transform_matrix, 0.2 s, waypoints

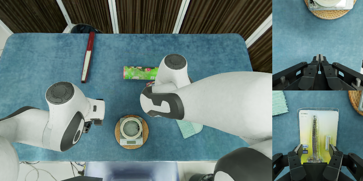R 481 -91 42, -1 1 -100, -20 98 1, 58. L 321 207 98, -1 1 -100, -99 -11 1, 1. Camera 183 3 829, 38 3 -92, 10 -99 1
right matrix: -0.979 -0.204 -0.007 0.481 -0.204 0.979 0.012 -0.091 0.004 0.013 -1.000 0.042; gripper: 0.058
left matrix: 0.106 -0.994 -0.007 0.321 -0.994 -0.106 0.007 0.207 -0.007 0.006 -1.000 0.098; gripper: 0.001

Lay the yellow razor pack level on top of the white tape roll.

right matrix: -0.979 -0.202 -0.007 0.487 -0.202 0.979 0.005 -0.092 0.006 0.006 -1.000 0.031
left matrix: 0.106 -0.994 -0.006 0.321 -0.994 -0.106 0.007 0.207 -0.007 0.005 -1.000 0.098; gripper: 0.000
